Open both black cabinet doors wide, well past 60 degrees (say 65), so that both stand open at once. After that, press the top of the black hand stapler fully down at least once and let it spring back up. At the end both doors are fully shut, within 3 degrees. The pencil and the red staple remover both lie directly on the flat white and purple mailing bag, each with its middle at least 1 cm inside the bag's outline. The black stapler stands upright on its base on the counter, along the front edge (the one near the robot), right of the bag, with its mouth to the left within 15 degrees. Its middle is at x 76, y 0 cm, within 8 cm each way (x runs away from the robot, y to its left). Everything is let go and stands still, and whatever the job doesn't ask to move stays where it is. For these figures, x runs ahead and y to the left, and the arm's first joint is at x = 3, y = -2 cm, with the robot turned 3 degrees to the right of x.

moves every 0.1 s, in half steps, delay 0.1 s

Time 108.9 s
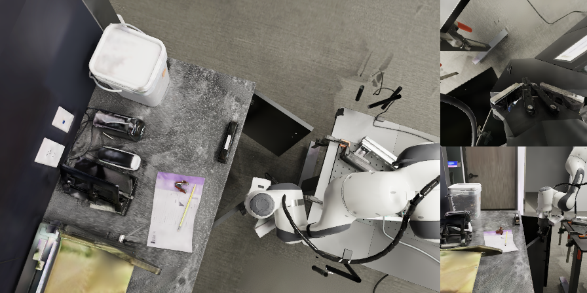C580 R530827255498600504419501441000e616682257

R472500568525456542500
R466500564524456540500
R463504559524456540500
R455510555524456540500
R451518550524454540500
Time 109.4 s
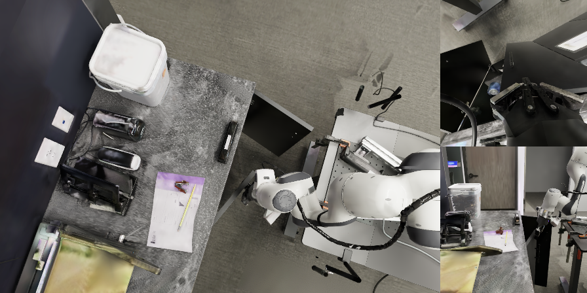C580 R522828270468593517437492423000e615686251

R447522545525454538500
R446524541525456538500
R449522532523460532500
R449520523520462529500
R447514518516472522500
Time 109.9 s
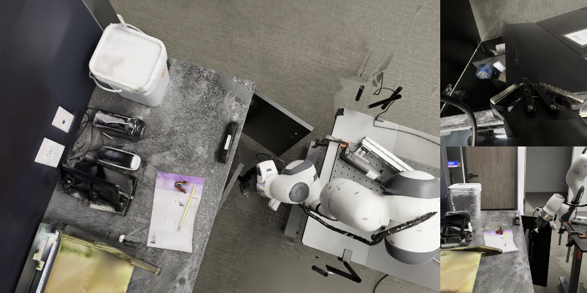C580 R515831279448583519455492411000e610696243

R446508514512478517500
R456502506508484512500
R458498501505486509500
R464496499504488507500
R468498500502490506500
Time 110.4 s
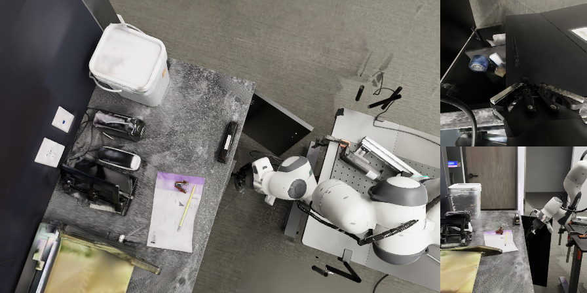C580 R510832280444580520459493409000e607703241

R473500503501490504500
R476504504503490503500
R477506501503490501500
R478508499503492501500
R480508498502492499500
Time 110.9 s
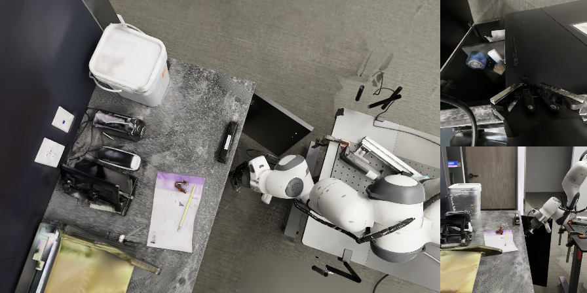C580 R506831282442579520459493409000e606704243

R480508498502492499500e492506528
R486508496500492500500
R490506495500492500500
R491500497501492502500
R491498497503492501500
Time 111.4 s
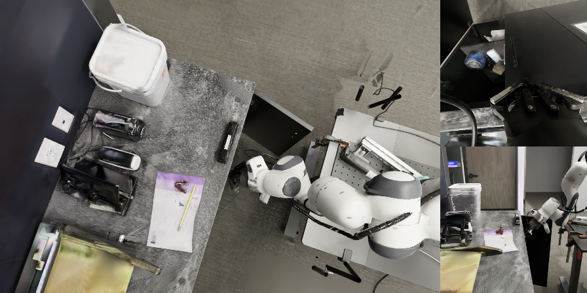C580 R505832282442579519460493409000e605705245

R491496497503494501500
R491496497501494502500
R491496497
R491496497
R491494499
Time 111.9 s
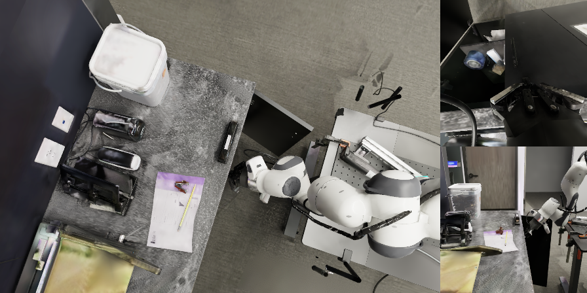C580 R505833282442580519462494408000e605705246

R491492499
R491492499
R491490499
R491490499
R510478492499498496500
R530466488496496489500
R560436478494494477500
R590406472491492467500
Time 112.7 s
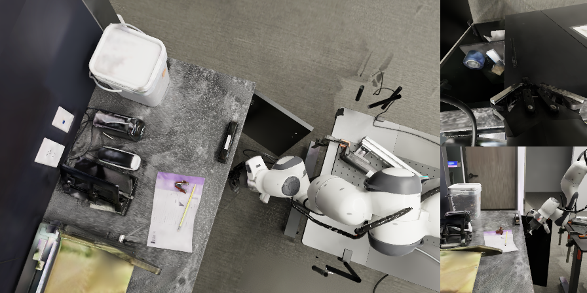C580 R505831280445581517463494407000e608700250

R608376477490492463500
R595394481493492473500
R599386486494492475500
R607422504496492474500
R614448519494490470500
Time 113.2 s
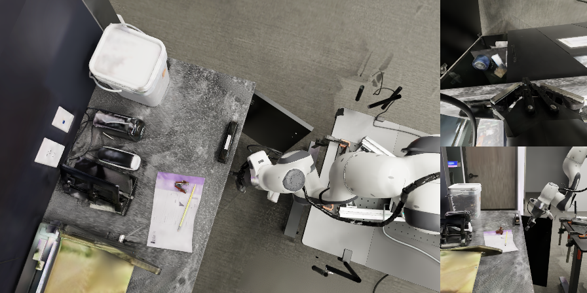C580 R515811279458590512464495407000e620679265

R611466535496492474500
R606486551494492477500
R603502556494494477500
R599510558494494477500
R580512539496496482500
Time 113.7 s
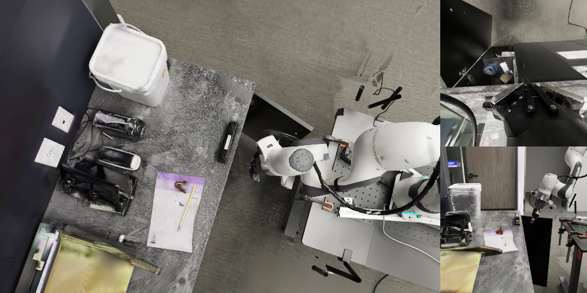C580 R529806291470595507468497405000e632670279

R578510537496496482500
R581510541496496480500
R586508549495496478500
R573506541497498484500
R574506545497498484500
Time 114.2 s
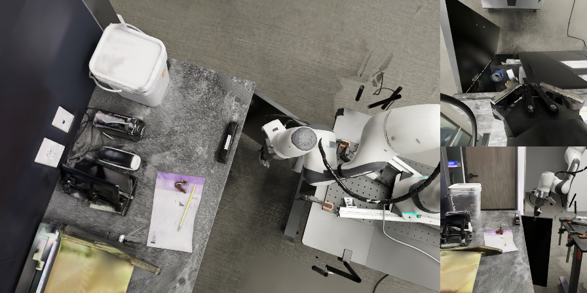C580 R539807303479598504470498405000e638668286

R578508544496496482500
R584508550496496480500
R572506539496496482500
R571506542496498482500
R571506544496498482500
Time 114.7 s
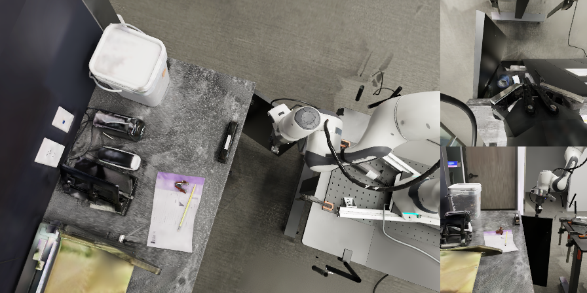C580 R549807314487599502473498404000e643667290

R574504551496496480500
R561504543497498484500
R559504546497498484500
R563504549496498482500
R569506555496496480500
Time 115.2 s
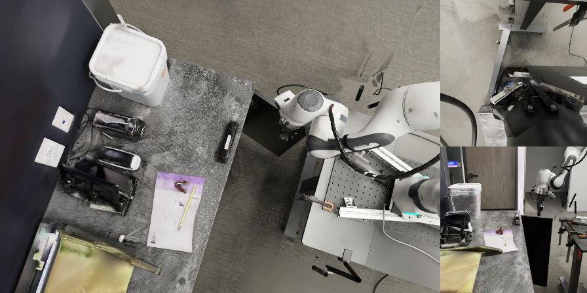C580 R559808325497600500475499403000e646667293

R558506546495498485500
R559508552495498485500
R561510556496498482500
R567512562496498480500
R552512548497498484500
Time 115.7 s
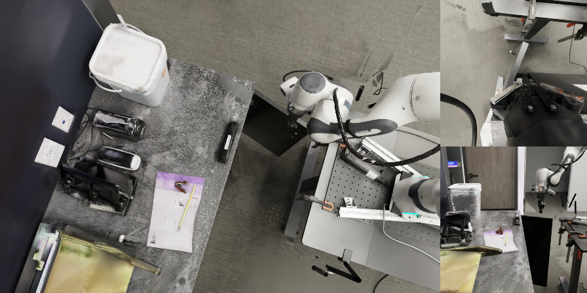C580 R570806337506600497477499403000e648667295

R551524551496498482500
R554534554496498480500
R545538546496498482500
R535564537497498486500
R525590523499498490500
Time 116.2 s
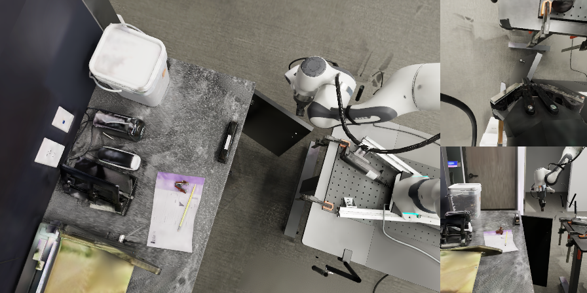C580 R578808346514599495478498402000e648670299

R517584513500500494500
R508586504
R499582503
R492566494
R487552485506500500500
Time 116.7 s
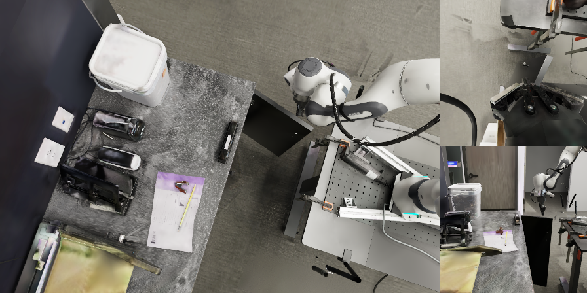C580 R580820346515598492479495402000e645675304

R483536480508502499500
R482526477508502499500
R483522474508504499500
R485520473508504499500
R482520466509506503500
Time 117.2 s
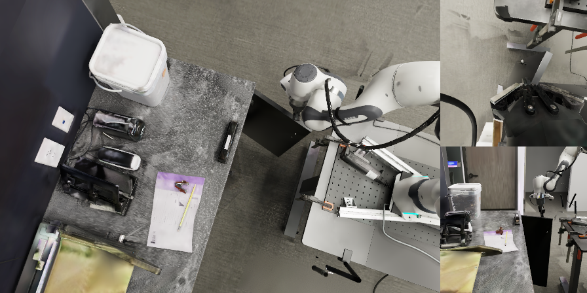C580 R576821342514599492481495402000e643676304

R479522456508506506500
R473522444510506511500
R467520433511508515500
R457518422511508522500
R450514413513508525500
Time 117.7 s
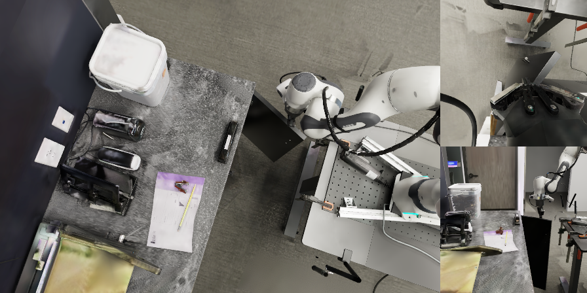C580 R568823336506600495480497402000e641676302

R463510428511508520500
R460510429511508522500
R454508433513508525500
R457508441512508523500
R450512439511508528500
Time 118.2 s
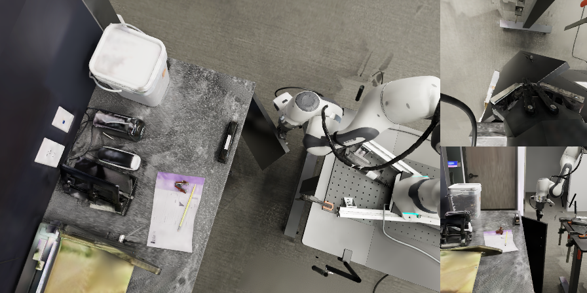C580 R557824325490600500478498402000e637676298

R442516441513508532500
R437520443511510532500
R429526446509508535500
R422530448510508537500
R426532455509508535500
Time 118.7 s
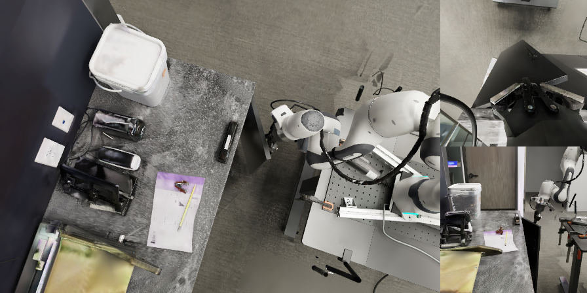C580 R543824318470595508476500403000e629679292

R422536461509508535500
R413538468508508537500
R422534480507508534500
R421536484507506534500
R429534490508506531500
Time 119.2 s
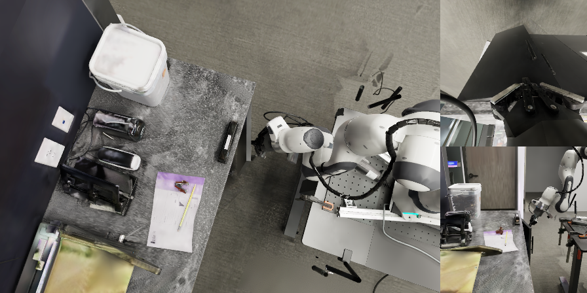C580 R529828313451586514473500404000e618688284

R446530495506506523500
R453526497504504518500
R458520499503504514500
R469514502501504510500
R473512503501504508500
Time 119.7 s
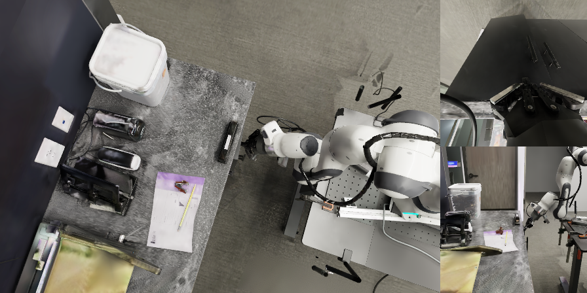C580 R519830313443580517472500404000e611696281

R477512501500504506500
R483512499
R487512498
R489514497
R489514497
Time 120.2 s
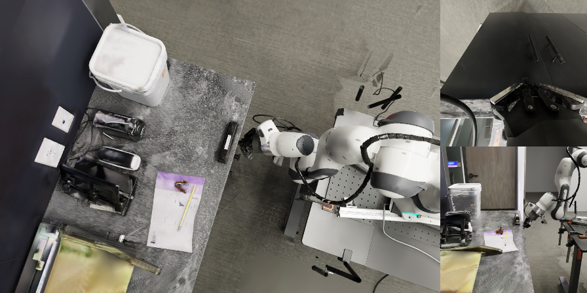C580 R516830314441579518472500404000e610698281

R491516497
R491516497
R489516497
R489516497
R489516497
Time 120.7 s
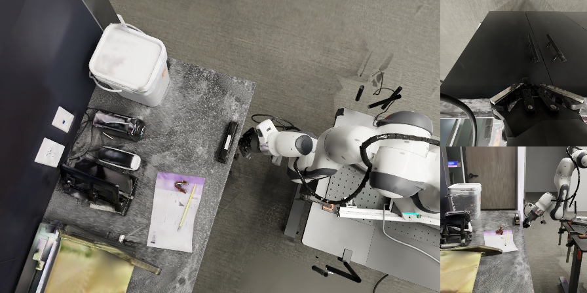C580 R515830314441579518472500404000e610699281

R489514497
R489514497
R489512497
R489512497
R489512497
R489512497
R509500491497502492500
R528488484496502487500
R561458473491502473500
R593428463487502462500
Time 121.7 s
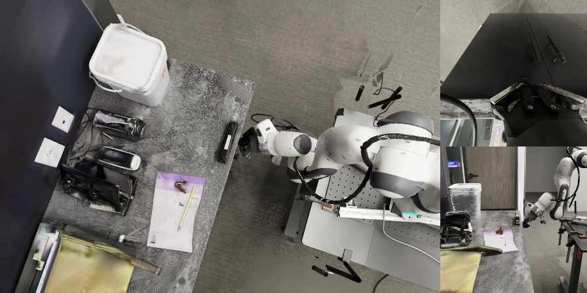C580 R515830315444581517472501404000e613695282

R614392458482504453540
R602408464486504465540
R609394466487504462540
R616400463487502460540
R619398458485502454540
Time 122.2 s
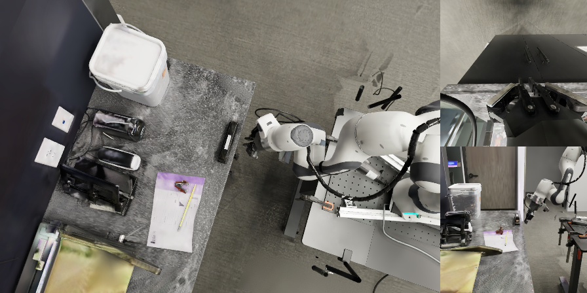C580 R528810310467594509470499405031e630675283

R610402463489500460540
R599412469492500465540
R581442471495500472540
R567468473495500478533
R551492481496500487524
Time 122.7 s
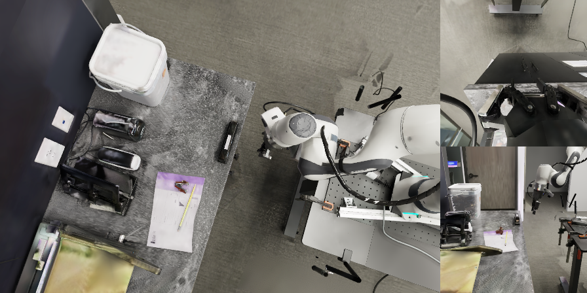C580 R538794306484599505471500404068e642664281

R540506489497500491516
R534514493498502494508
R529514492
R527512491
R524510490
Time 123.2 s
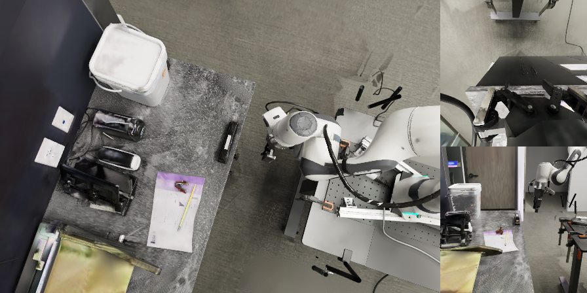C580 R541794306486599504471499404084e644663280

R521508493
R513502496
R508498497
hold
hold
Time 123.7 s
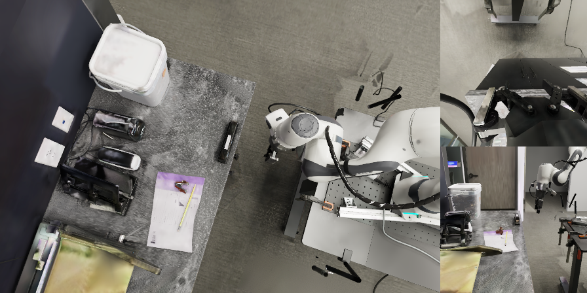C580 R544794305488599503471500404084e645662279

hold
R496502501
R496502501
R496502501
R496502501
R496502501
R496502501
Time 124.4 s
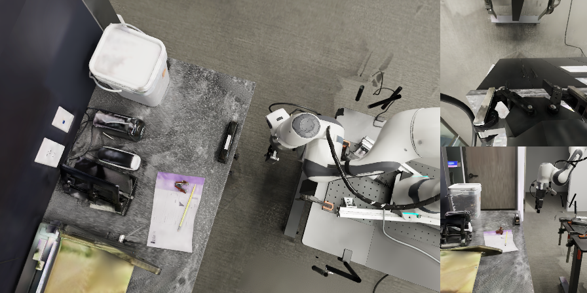C580 R544794305488599504470500405084e645662279

R496502499
R496502499
R496502499
R496502499
R496502501
R496502501
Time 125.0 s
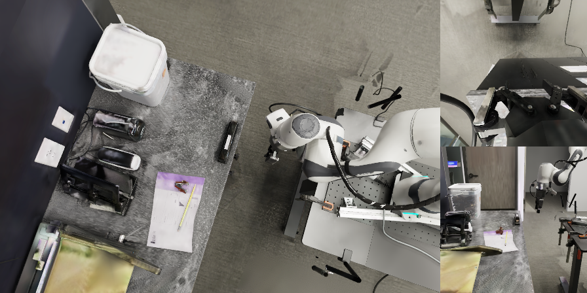C580 R544794305487599504470500405084e645662279

R496502501
R496502501
R496502501
R496502501
R496502501
R496502501
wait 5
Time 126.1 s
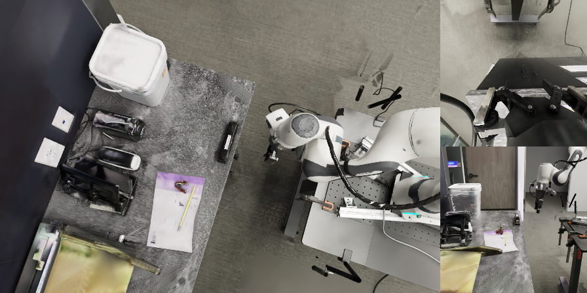C580 R543795305487599504470500405084e645662279

done
